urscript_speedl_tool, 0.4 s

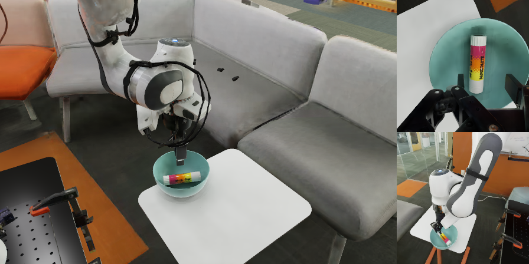R -57 621 692, -2 100 0, -19 0 98, 57. Camera 744, 0 61 79, 100 0 0

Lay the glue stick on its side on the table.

speedl(in_tool([-0.001, 0.001, 0.003, 0.00, 0.00, 0.01]), a=5)
rq_move(88)
